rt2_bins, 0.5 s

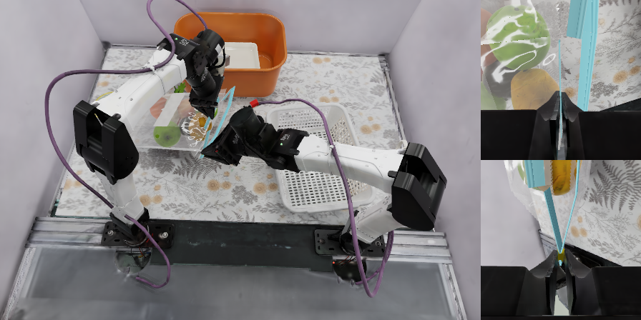R 191 107 179, 41 69 -59, -18 -58 -80, 8. L 314 107 179, 23 -21 -95, -27 -95 15, 1. Camera -180 20 853, 46 0 -89, 4 -100 2

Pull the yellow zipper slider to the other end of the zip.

0 141 124 128 128 128 128 255 128 128 128 127 128 130 255
